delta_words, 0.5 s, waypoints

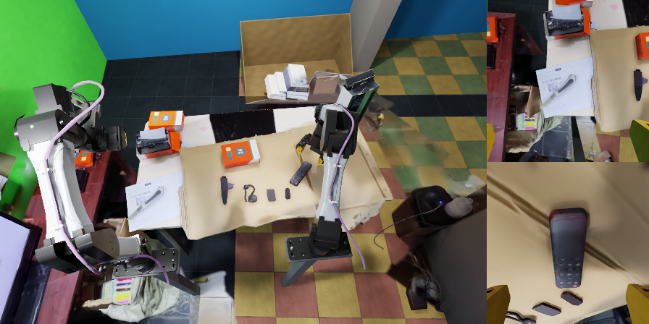R 268 1037 624, -16 96 -22, 79 -1 -61, 78. L -405 624 431, -7 88 48, 99 2 11, 93. Camera 1136, -2 86 50, 100 2 0

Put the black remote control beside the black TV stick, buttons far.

R right 2 down 40 away 2 tipnear 4 tipleft 3 open 1 L right 0
